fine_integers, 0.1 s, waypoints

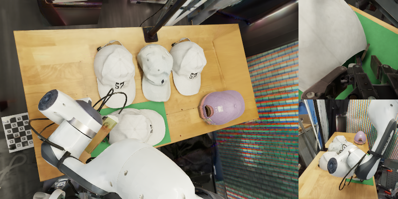R 358 140 29, -25 -63 -73, -86 50 -13, 19. Camera 383 292 886, 19 -35 -92, 15 -91 38
35783,14022,2938,11849,-21951,6266,1941

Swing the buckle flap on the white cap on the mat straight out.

35966,13704,2647,12189,-22042,6184,0
